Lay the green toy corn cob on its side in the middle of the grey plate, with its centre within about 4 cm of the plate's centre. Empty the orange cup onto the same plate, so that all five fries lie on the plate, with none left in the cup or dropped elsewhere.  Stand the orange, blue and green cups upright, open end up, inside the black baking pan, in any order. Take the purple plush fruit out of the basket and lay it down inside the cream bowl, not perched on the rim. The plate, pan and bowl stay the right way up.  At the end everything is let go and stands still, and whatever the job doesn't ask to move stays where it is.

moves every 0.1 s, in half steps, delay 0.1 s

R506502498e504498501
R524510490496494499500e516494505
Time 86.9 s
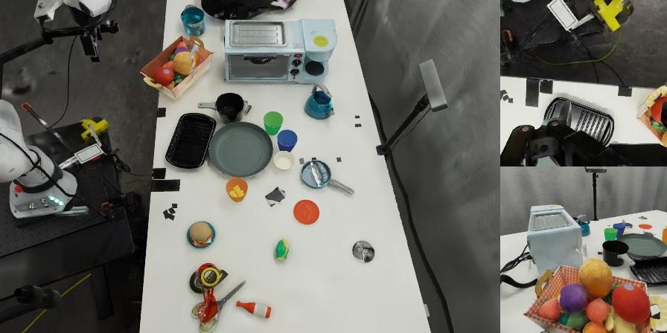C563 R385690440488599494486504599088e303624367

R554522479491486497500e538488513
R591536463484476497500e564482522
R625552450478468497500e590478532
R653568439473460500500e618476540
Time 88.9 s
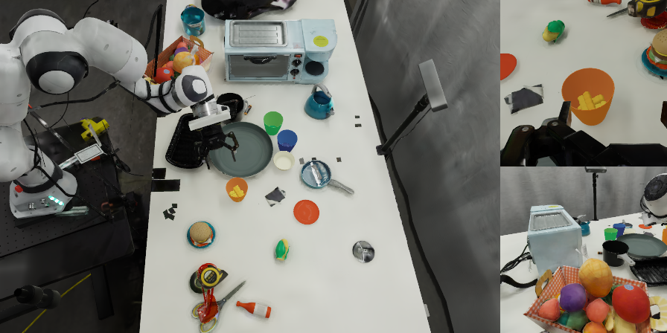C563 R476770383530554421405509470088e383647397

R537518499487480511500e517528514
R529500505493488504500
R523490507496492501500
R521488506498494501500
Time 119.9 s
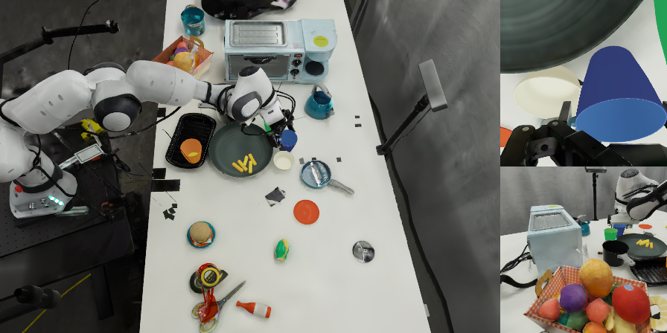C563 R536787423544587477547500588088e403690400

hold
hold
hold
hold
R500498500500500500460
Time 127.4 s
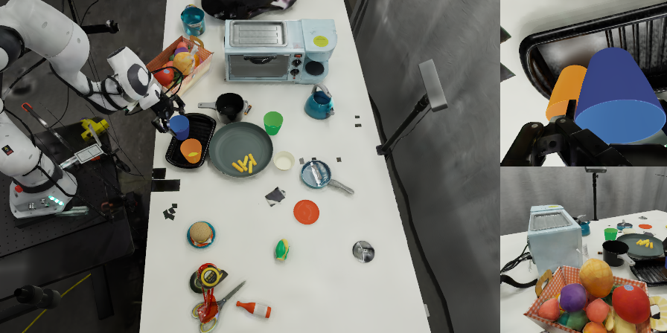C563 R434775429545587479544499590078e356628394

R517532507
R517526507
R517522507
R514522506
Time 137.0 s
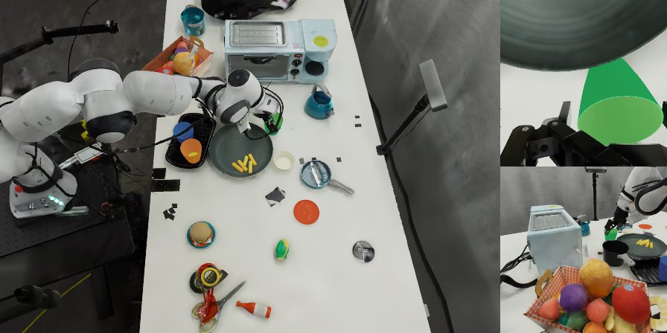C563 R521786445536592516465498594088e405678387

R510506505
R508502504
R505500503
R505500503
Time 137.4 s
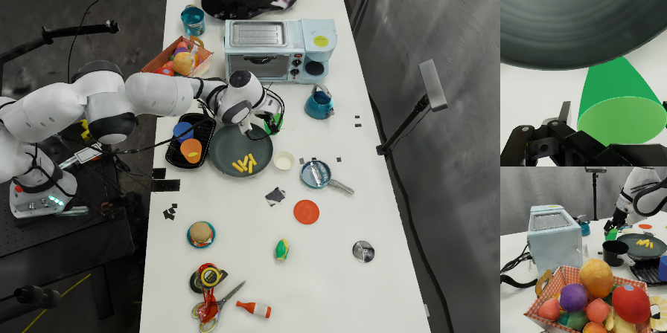C563 R522787446537592516465498594088e405680387

R503500503
hold
hold
hold
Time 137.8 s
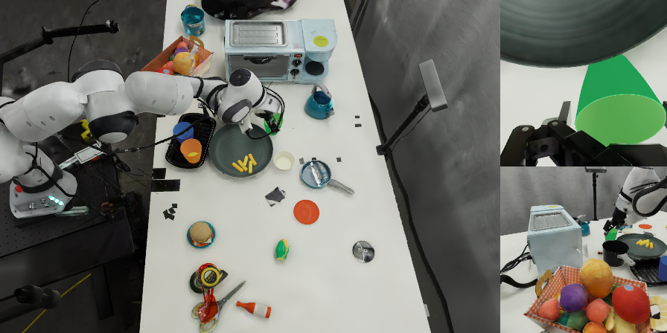C563 R523787446537592515465499594088e405680388

hold
hold
hold
hold
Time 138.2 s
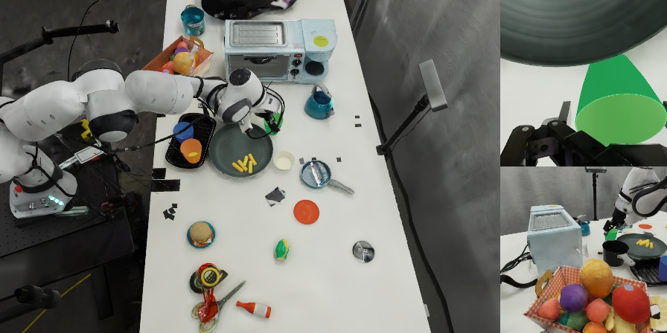C563 R523787446537592514465500594088e405680389

hold
hold
R500500500500500500460
R500500500500500500460
R500500500500500500460
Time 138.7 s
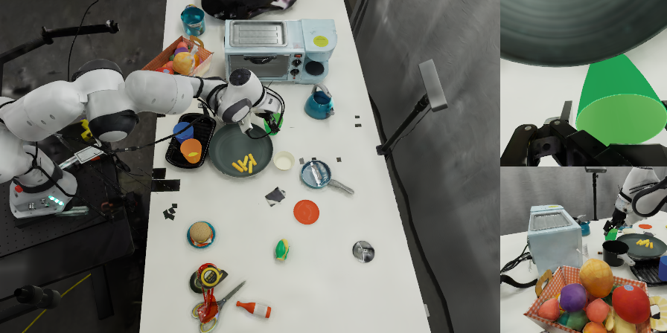C563 R523787446538592514465500594082e405680389

R500500500500500500460
R500500500500500500460
R500500500500500500460
hold
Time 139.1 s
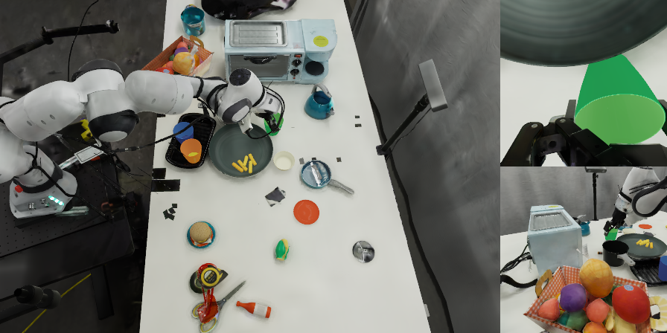C563 R523787446538592514465500594078e405680389

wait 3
R500460500
R500420500
R494386500
R485364499
R465368494
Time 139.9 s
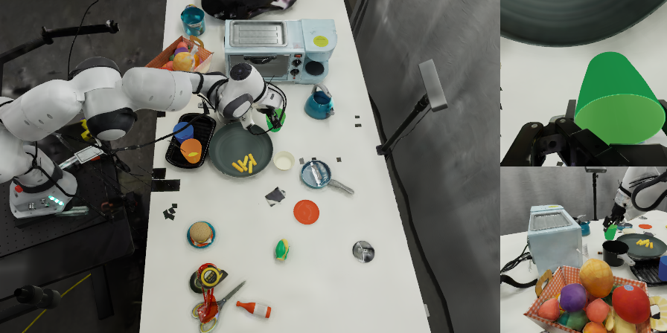C563 R525779447539591514465500594078e404676388

R443382491
R417412489499496504490
R399432486499494504490
R384454484499490504490
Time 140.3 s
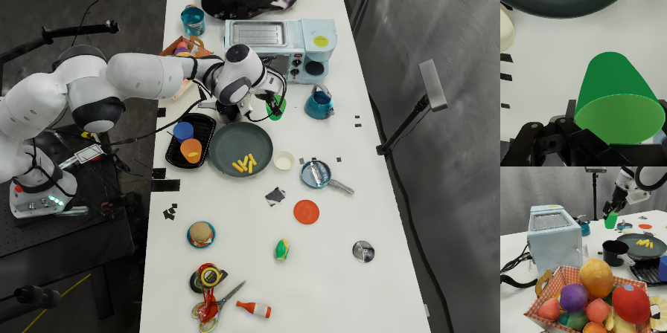C563 R522762448539591515464500593078e399665386

R378466484501486504490
R372476486501478502490
R369484485500474500490
R367486483500468500490
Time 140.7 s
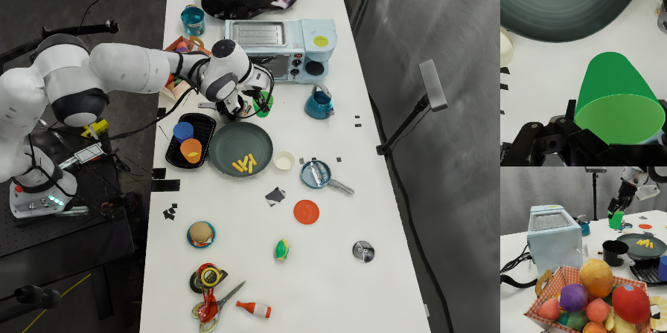C563 R509759448536592517459500591078e393654383

R367488483499468498490
R369486483499466498490
R369486483501466497490
R371484484501466497490
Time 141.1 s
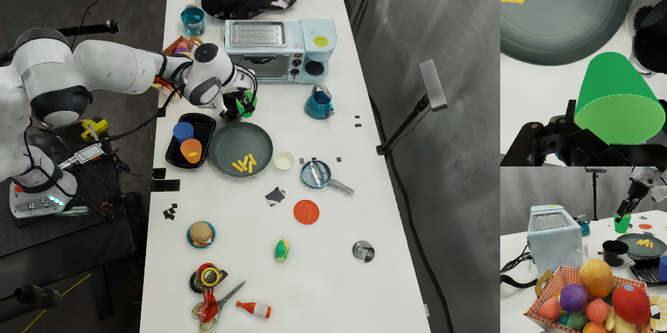C563 R494759448533592522447499585078e388646378

R373484482499466496490
R373486482498468494490
R375486483498468494490
R375490483498468494490
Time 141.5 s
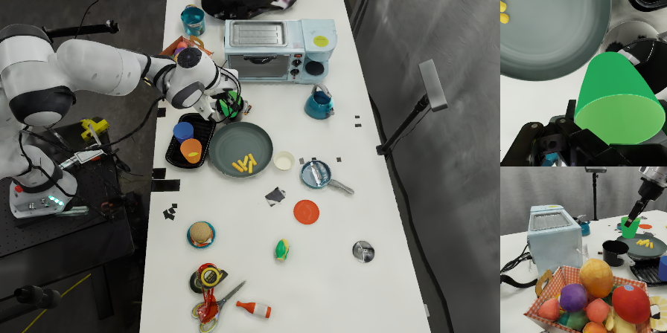C563 R479759449528592528435497576078e382640373

R381492481498470494490
R411492478498478492490
R422502479498482492490
R433510479498486492490
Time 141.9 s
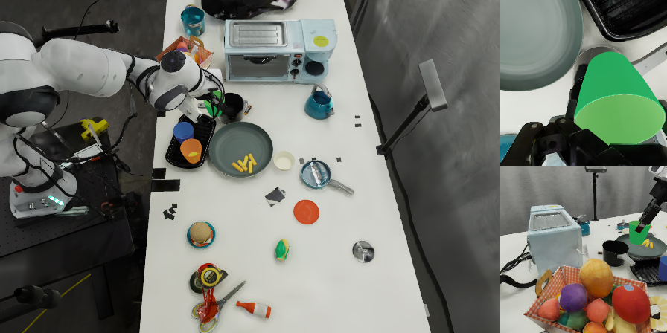C563 R465759449524592532426496567078e377636370

R436514483498488492490
R445516484498490492490
R455514485498492492490
R465510484498494492490
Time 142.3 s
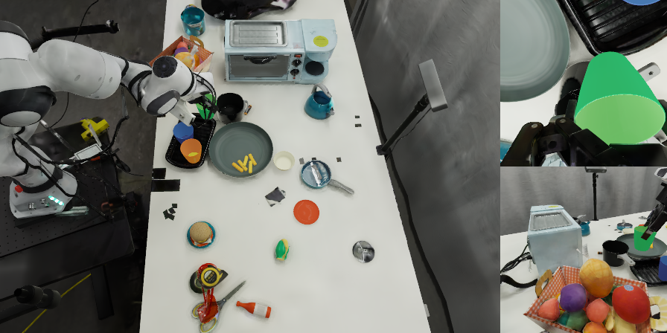C563 R458763448522592533423496564078e375635370

R474508485497494490490
R479506486497494490490
R479506488495494491490
R477506488495494491490
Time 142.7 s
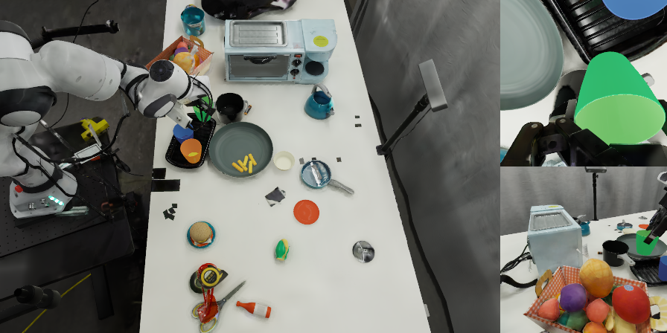C563 R455766448522592533423496564078e375635370

R478506490497494490490
R482500489497496490490
R486496490497496490490
R488492489497496490490
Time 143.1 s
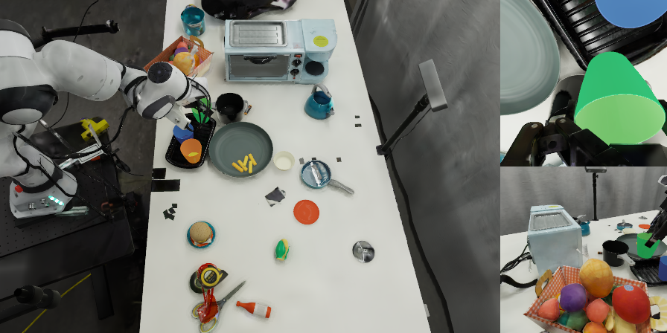C563 R453768448522592533423496563078e376635371

R491490490497496490490
R491490490497496490490
R491490490497496490490
R489490491498498492490
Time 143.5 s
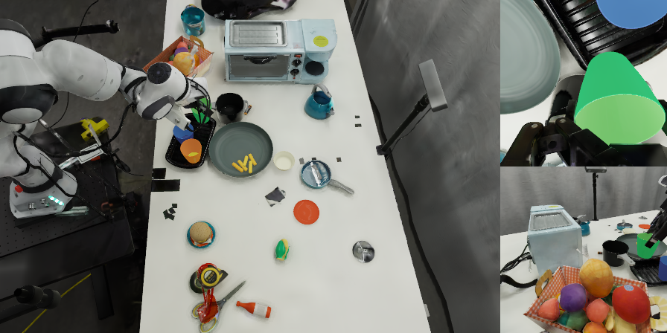C563 R453768447523592533422497562078e375635372

R491492490
R494494494
R497496497
hold
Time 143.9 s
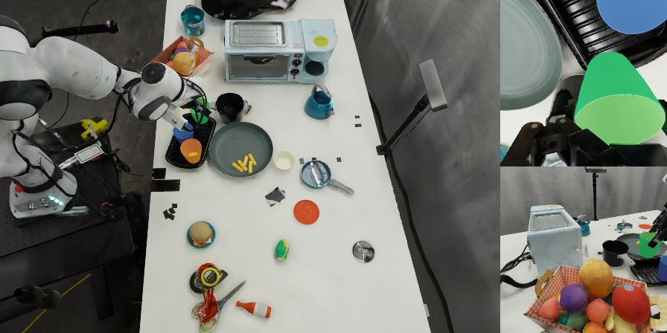C563 R452767446525591532421500561078e373633373

hold
R503504503
R503504503
R503504503
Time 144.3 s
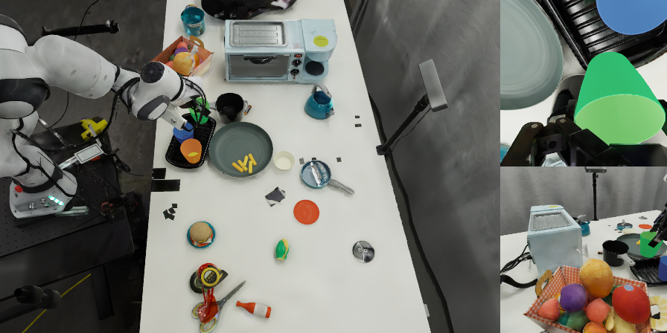C563 R452766446526591532422501562078e372633373

R501504504
R501504504
R501504504
R501504504
R501504504
R503502503
R503500503
R505500503
R505498503
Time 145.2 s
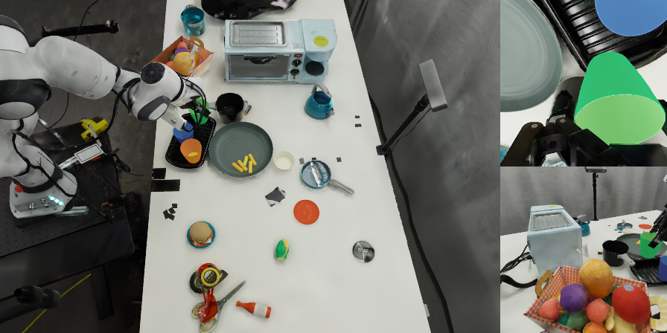C563 R452767446525591532422500562078e373633373

hold
hold
hold
hold
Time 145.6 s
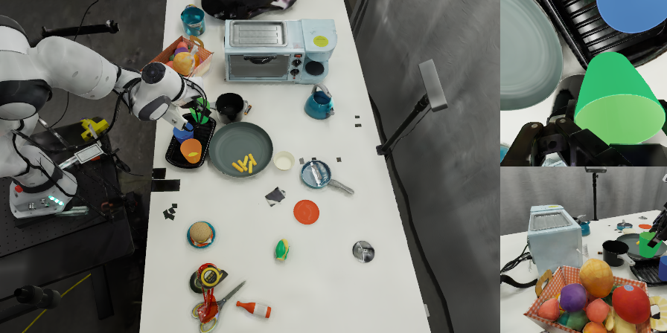C563 R452767446525591532422500562078e374634373

hold
R496526499
R494552500
R494570500
R495572504
R497564505
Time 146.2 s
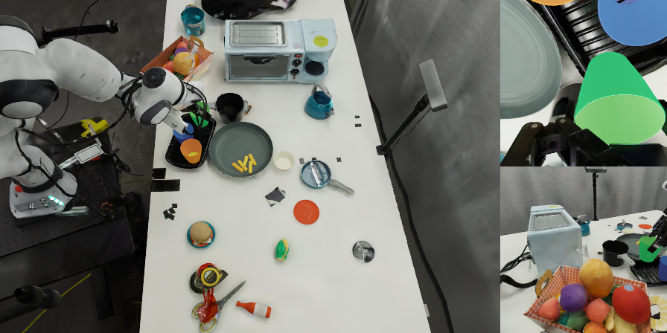C563 R451773446525591532421500561078e376636375

R502542506
R506530505
R508524504
R507522502
